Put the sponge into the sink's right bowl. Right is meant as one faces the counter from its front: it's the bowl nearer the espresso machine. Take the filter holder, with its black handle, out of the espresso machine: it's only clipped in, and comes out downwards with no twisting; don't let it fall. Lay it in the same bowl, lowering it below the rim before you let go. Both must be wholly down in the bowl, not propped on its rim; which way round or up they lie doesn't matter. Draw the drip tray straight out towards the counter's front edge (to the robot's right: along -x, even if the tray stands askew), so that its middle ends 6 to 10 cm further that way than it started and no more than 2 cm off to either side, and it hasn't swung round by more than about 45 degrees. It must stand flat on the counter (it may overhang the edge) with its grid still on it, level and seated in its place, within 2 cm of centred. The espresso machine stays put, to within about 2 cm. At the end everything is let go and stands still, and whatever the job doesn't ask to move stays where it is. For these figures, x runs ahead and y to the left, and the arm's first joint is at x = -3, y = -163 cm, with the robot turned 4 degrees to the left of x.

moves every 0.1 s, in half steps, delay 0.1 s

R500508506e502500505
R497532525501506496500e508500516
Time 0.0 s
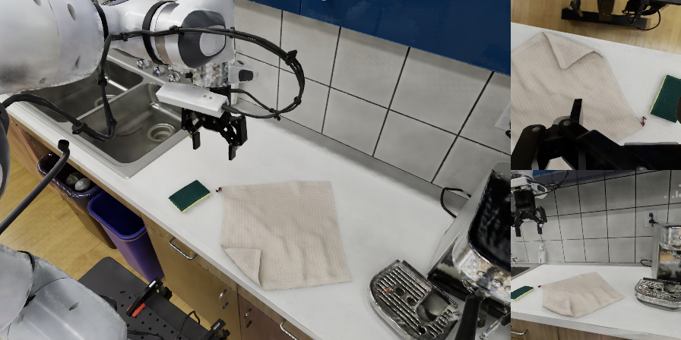C546 R474638393495598478410505544088e422546305

R491570550505512493500e515502536
R480612576507518488500e526504558
R464648595510522487500e533510578
R447674604512526487500e537514595
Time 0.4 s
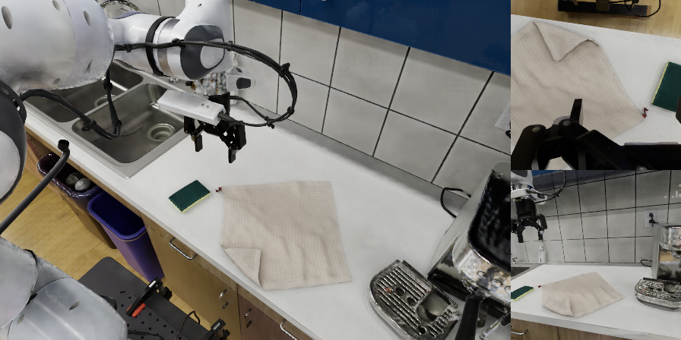C546 R473648400497598482413507549088e424546309

R434688600513530488500e538522604
R422690592515532491500e536528607
R414682575516532493500e534532604
R411664559517530496500e526534597
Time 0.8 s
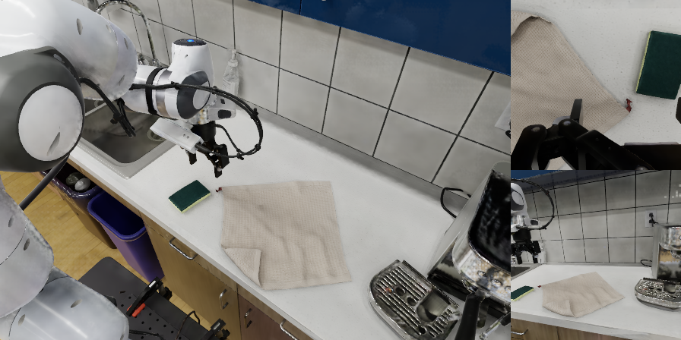C546 R463676415500600490421506561088e430549323

R416640544516526498500e520534584
R428608529513522499500e512528565
R449570518509516499500e509520542
R474534511505510498500e504510521
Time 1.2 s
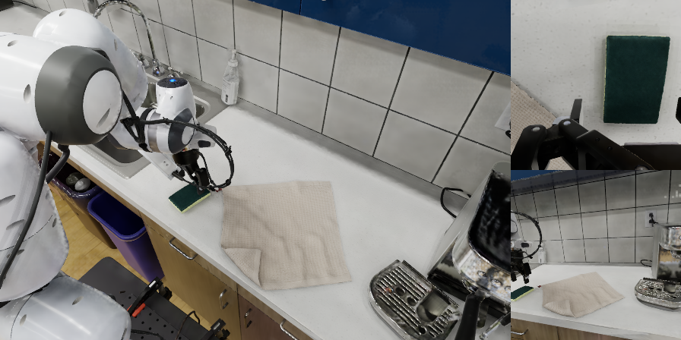C546 R451696421499600497429501571088e433554335

R491508507503506497500
R500496504
R500494504
R501494503
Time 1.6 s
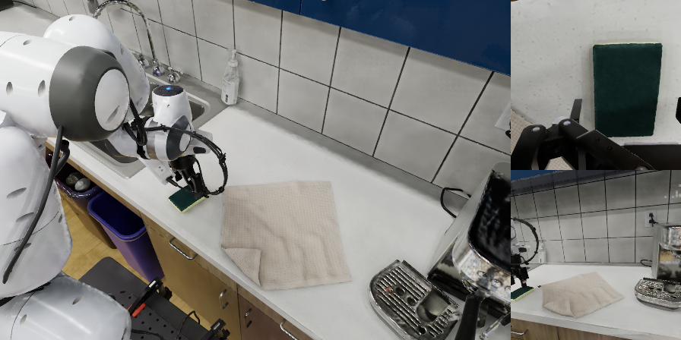C546 R447701422499600499432500574088e434555339

R501494503
R499494502
R500494500
R501496498
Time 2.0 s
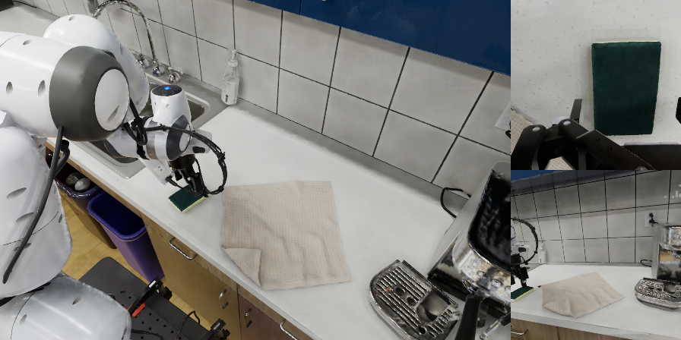C546 R447701422500600499432500574088e433555339

R503496499
R503496499
R501496498
R501498496
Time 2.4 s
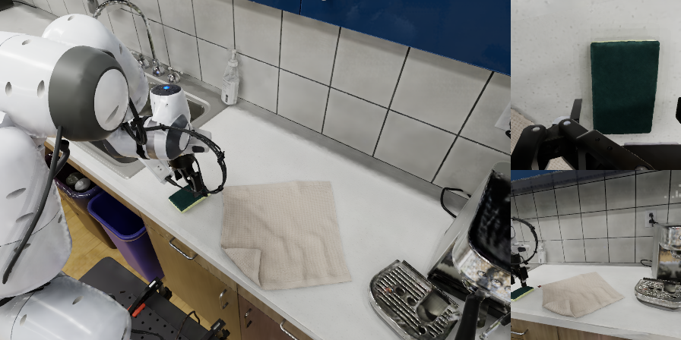C546 R447700423500600500433500574088e433555338

R501500496
R500500496
R500500496
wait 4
R500516500
R498526499
R497536501
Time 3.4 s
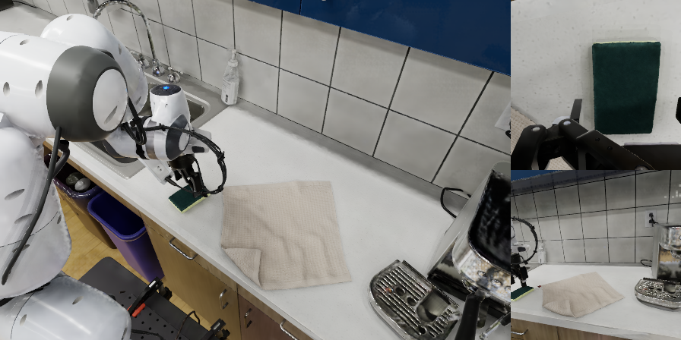C546 R447700422500600499433500574088e433555338

R498540506501498503500
R499536508
R500536511
R502534512
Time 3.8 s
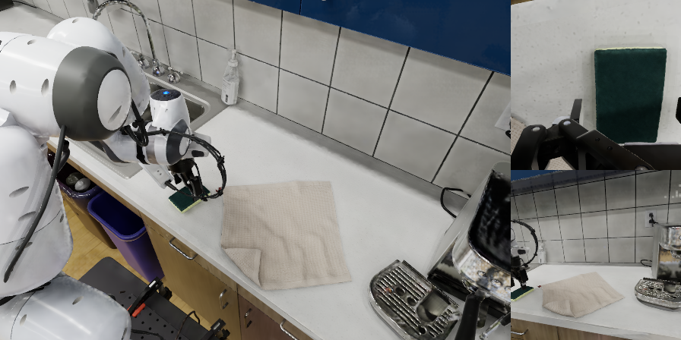C546 R447703421500600499432501574088e434556340

R502534512
R502534512
R504534512
R504530512
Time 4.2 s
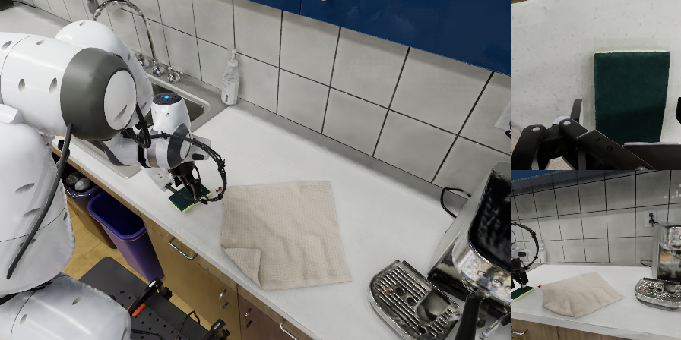C546 R446706421499600499432500573088e435557341

R506524513
R506518513
R507516514
R507514514
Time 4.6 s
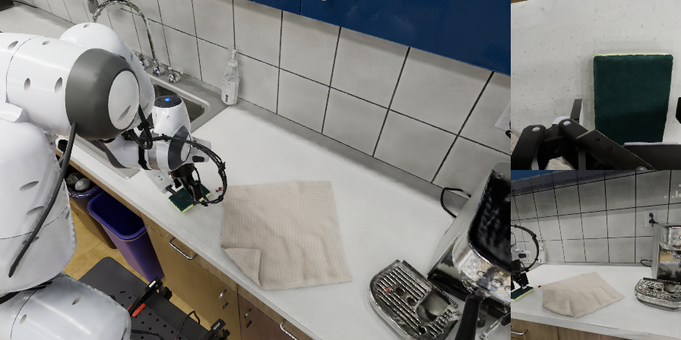C546 R446708421499600499432500573088e435558342

R507514514
R506514511
R506512511
R503508508
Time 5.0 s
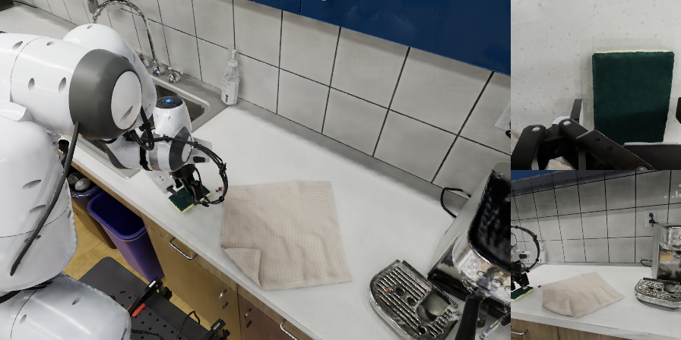C546 R447709422499600500432500573088e436558343

R500504504
hold
R498496499
R498496499
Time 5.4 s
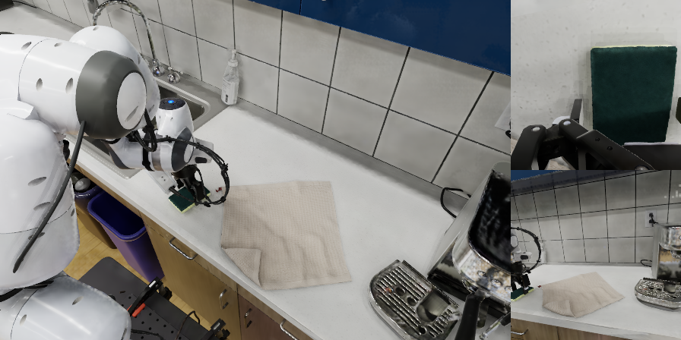C546 R447710422499600500432499573088e436559345

R496496499
R497496497
R499496497
R499496497
R501496498
R501496498
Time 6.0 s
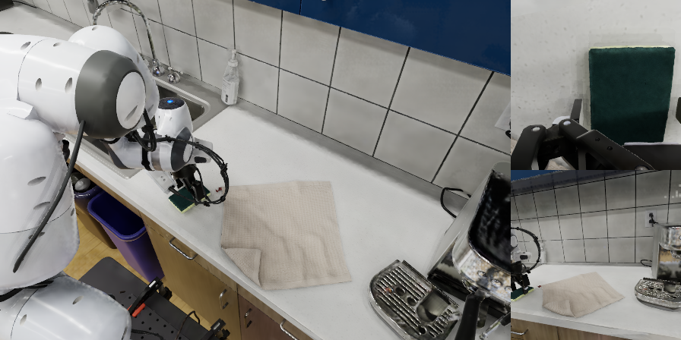C546 R447710423499600500432500573088e436559345

R501496498501500498460
R501496498501500498460
R499496497500500500460
R499496497500500500460
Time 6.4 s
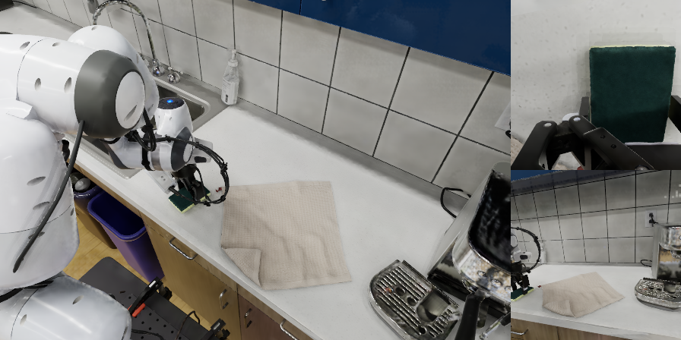C546 R447710423499600500432500573076e436559345

R500498496500500500460
R498500495498500499460
R498500495498500499460
R498500495498502499460
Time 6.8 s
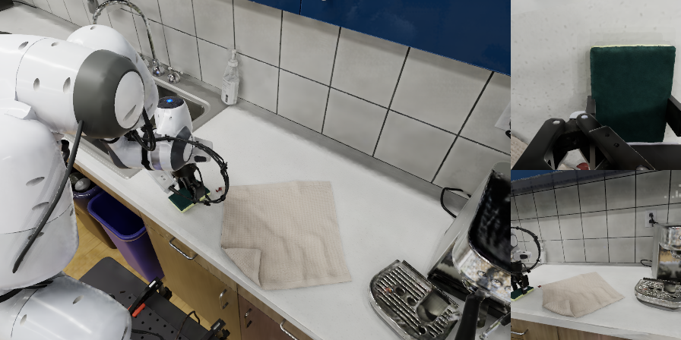C546 R447709423499600500431500573066e436559345

R500500496
R500500496
hold
hold
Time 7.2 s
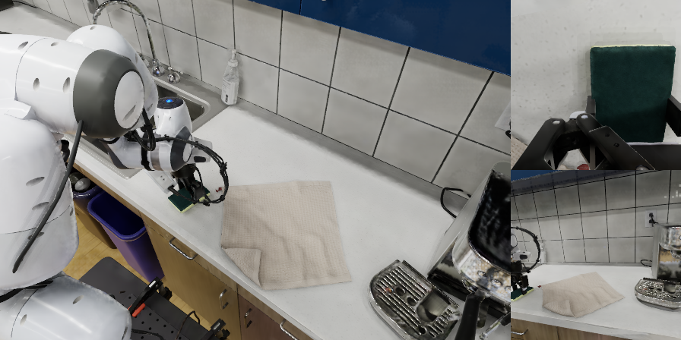C546 R447709423500600500432500573066e436559345

hold
hold
hold
hold
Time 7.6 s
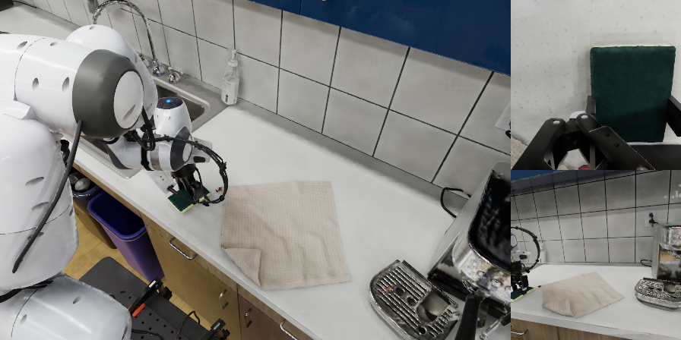C546 R447709422500600499432500573066e436559344

R499488502
R497476503
R486434514502498501490
R475398524
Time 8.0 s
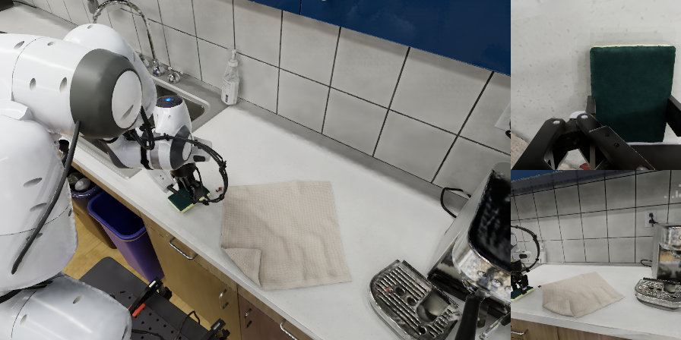C546 R447708422500600499432501573066e435558343

R453384552506496507490
R433382574508494512490
R423418585508492516490
R423454590510490519490
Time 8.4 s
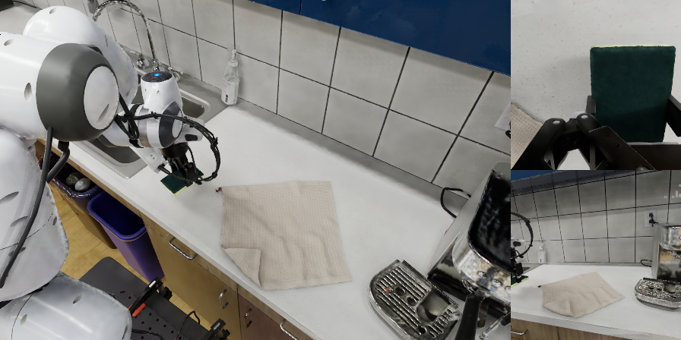C546 R442692428500600501431499572066e431554336

R427482589509490521490
R432500593507490520490
R433510598506490522490
R430514603508490523490
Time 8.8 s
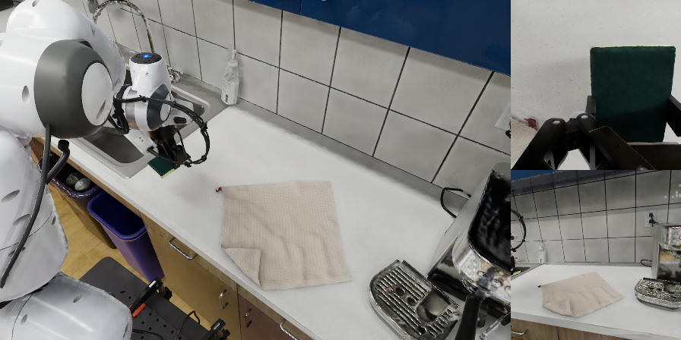C546 R433685438495600506428492569066e429554337

R429516607508490523490
R429516607508490523490
R428514609508490523490
R428514609510490523490
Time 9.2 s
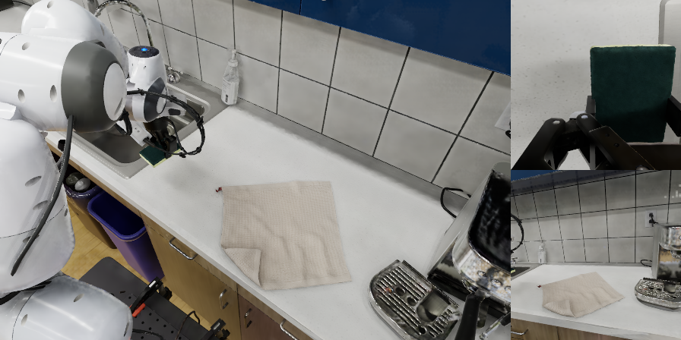C546 R425685449490599509426486566066e430557343

R428512609510490523490
R428512609510490523490
R428512609510490523490
R428512609510490523490
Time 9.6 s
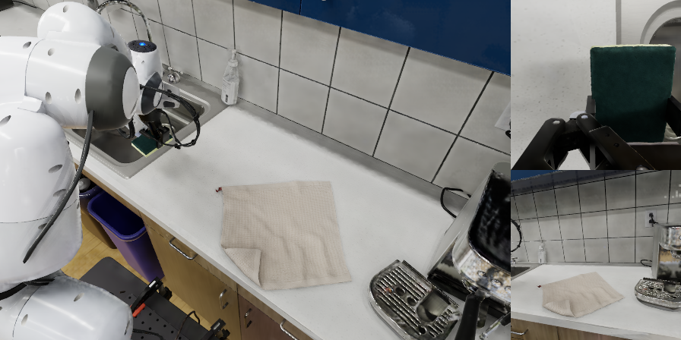C546 R415685462482598513425478562066e432563351

R430512610510490523490
R430512610510490523490
R430510610510490523490
R430510610509490525490
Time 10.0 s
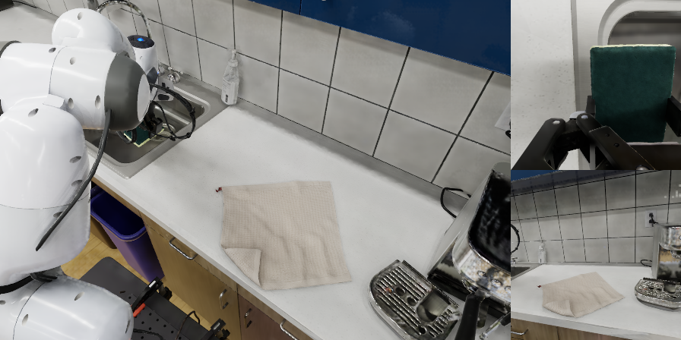C546 R406685474476596516423471557066e432569358

R430514610509490525490
R430518610509492525490
R432522610509492525490
R432534609510492523490
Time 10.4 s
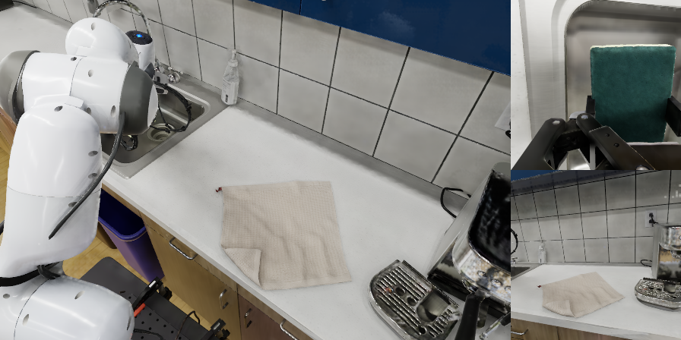C546 R396685486470593519423464552066e432577366

R434544605510492523490
R437554602510492523490
R443568593508494523490
R452580586509496521490
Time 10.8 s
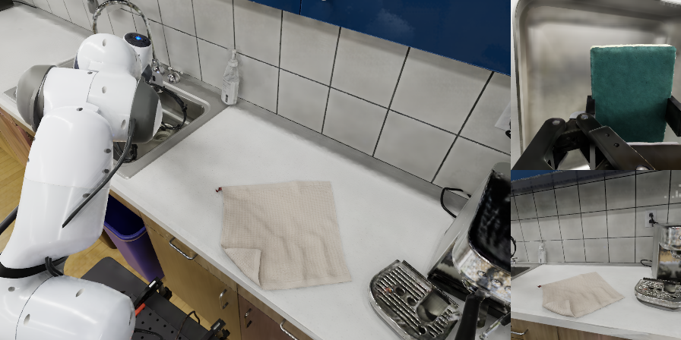C546 R387690496464591520423458548066e430588374

R457588580508496518490
R466596568508498518490
R473602560507500516490
R479604552507500514490
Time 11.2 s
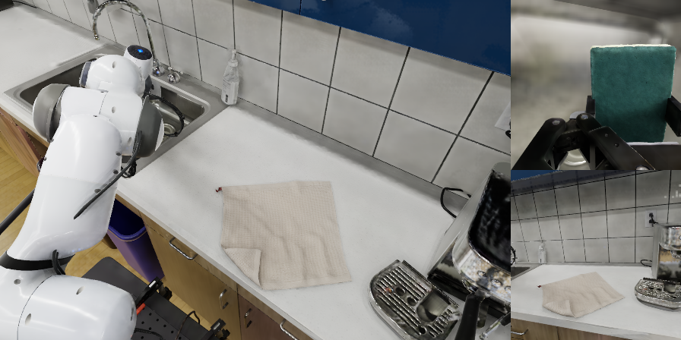C546 R380701503459589520423454545066e427602380

R486606546506502511490
R490606541507502509490
R495602539507502509490
R502580538508504507490
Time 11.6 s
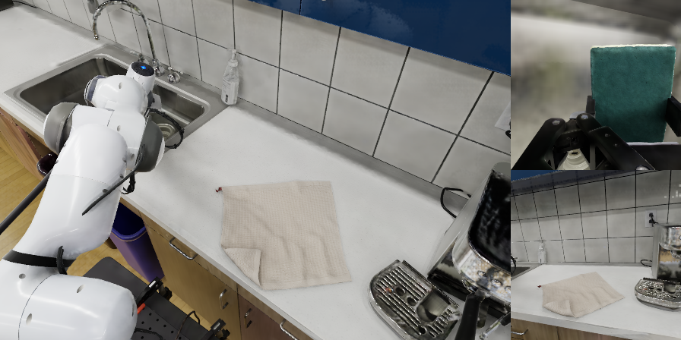C546 R376715505457588519424453545066e424615383

R507572537509504506490
R508562533509504506490
R509556532509504506490
R512554529507504505490
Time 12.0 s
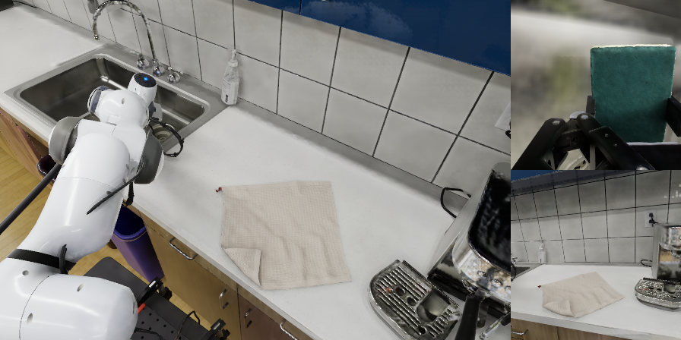C546 R374723506456588519424452545066e422623384

R513548527507504503490
R516538524507504503490
R517536522507502503490
R518534520506502502490
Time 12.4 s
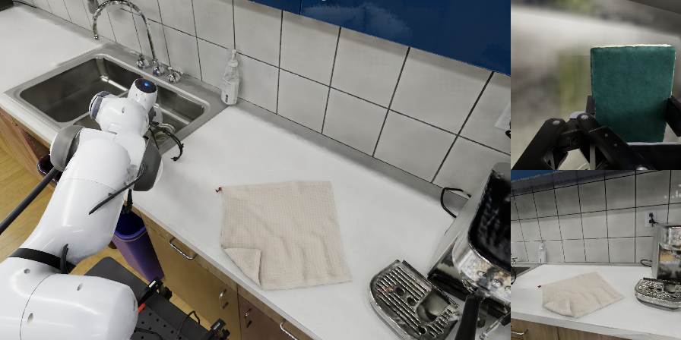C546 R373728507455587520425451545066e420629384

R518536520506502502490
R517540518506502502490
R517540516
R520534515
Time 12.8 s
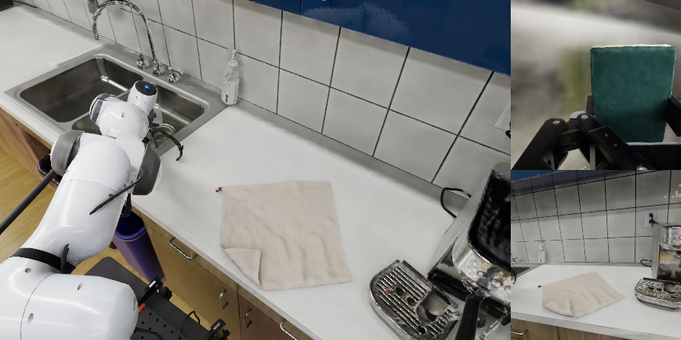C546 R372731508455587521425451544066e419633384

R520528515
R522522515
R523520513
R521518513
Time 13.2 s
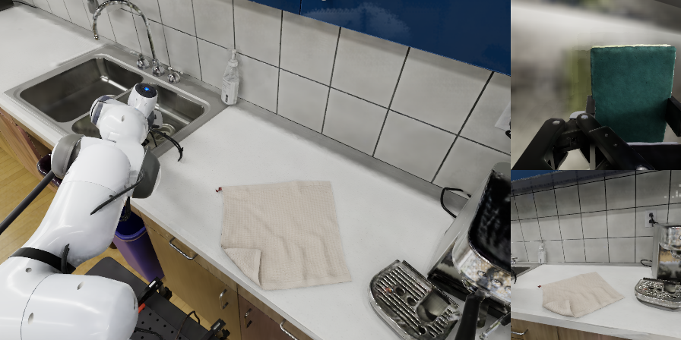C546 R372732508455587521425450544066e419635384

R522520511
R520518510
R516512509
R510502506
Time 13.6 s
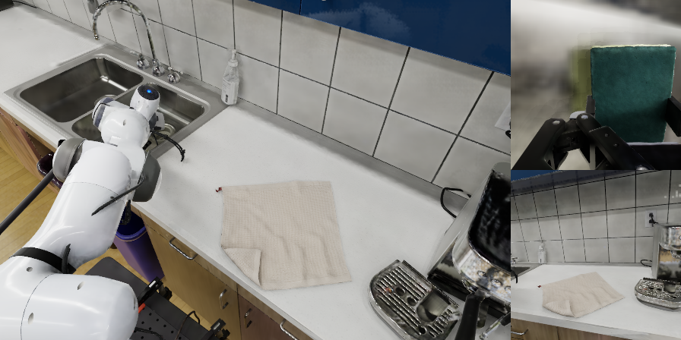C546 R374735509455587522425450543066e418637384

R504496506
R499492502
R496492500
R494496498
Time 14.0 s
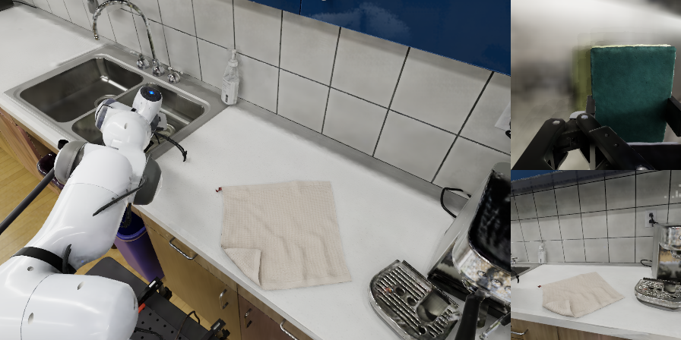C546 R376735510456586524425450543066e418639383

R493496495
R495496496
R495496496
R497498497
R500498496
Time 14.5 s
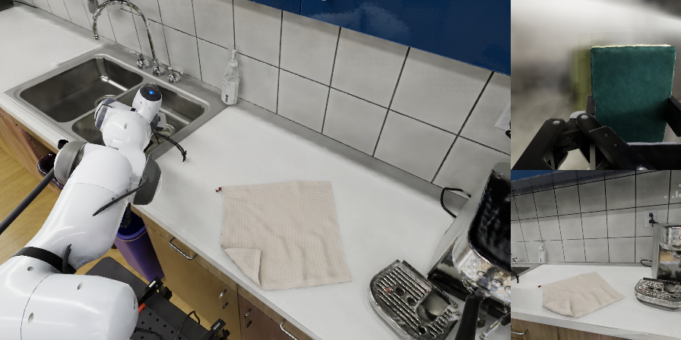C546 R375735510455586524426449543066e418639383

hold
hold
hold
hold
